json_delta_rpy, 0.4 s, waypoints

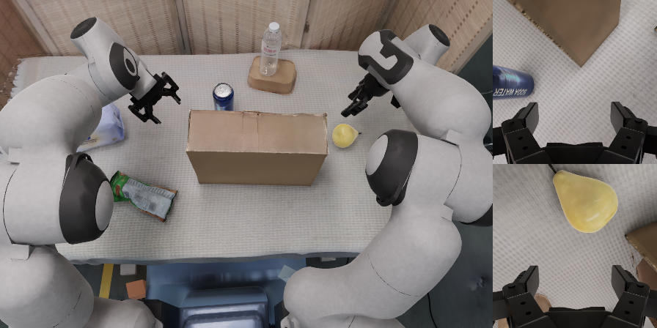R 605 -387 140, 1 40 -92, -88 44 18, 70. L 562 149 190, -6 -38 -92, -66 71 -25, 70. Camera -17 -47 1121, 40 -2 -92, -2 -100 2

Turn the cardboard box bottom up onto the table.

{"right": {"position": {"x": -69.9, "y": 3.4, "z": 0.4}, "rotation": {"roll": -0.8, "pitch": -19.5, "yaw": 9.1}, "grip": 0.83}, "left": {"position": {"x": -53.2, "y": 4.9, "z": -9.3}, "rotation": {"roll": -8.2, "pitch": -3.7, "yaw": 14.0}}}
